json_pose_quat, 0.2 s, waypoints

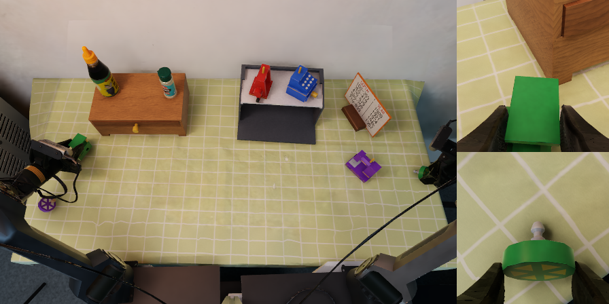R 291 -543 29, 5 17 -98, 75 -65 -8, 42. L 352 480 68, 82 -29 -49, -37 -93 -6, 31. Camera -13 19 861, 40 2 -91, 2 -100 -1
{"right": {"position": [0.291, -0.543, 0.029], "rotation": [0.068, -0.907, -0.412, -0.057], "gripper": 0.042}, "left": {"position": [0.352, 0.480, 0.068], "rotation": [0.068, 0.845, -0.177, 0.500], "gripper": 0.031}}

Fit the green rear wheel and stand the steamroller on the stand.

{"right": {"position": [0.291, -0.542, 0.040], "rotation": [0.069, -0.908, -0.410, -0.059], "gripper": 0.000}, "left": {"position": [0.352, 0.480, 0.080], "rotation": [0.066, 0.844, -0.180, 0.502], "gripper": 0.000}}
